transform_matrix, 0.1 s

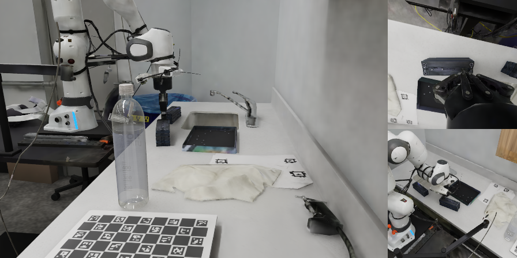R 381 -54 82, -1 -1 -100, -18 98 -1, 3. Camera 635 -1264 387, -10 95 -28, 99 11 -1
matrix: -0.984 -0.180 -0.009 0.381 -0.180 0.984 -0.012 -0.054 0.011 -0.010 -1.000 0.082; gripper: 0.003

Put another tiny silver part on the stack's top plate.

matrix: -0.983 -0.181 -0.006 0.380 -0.181 0.983 -0.008 -0.051 0.007 -0.007 -1.000 0.086; gripper: 0.000
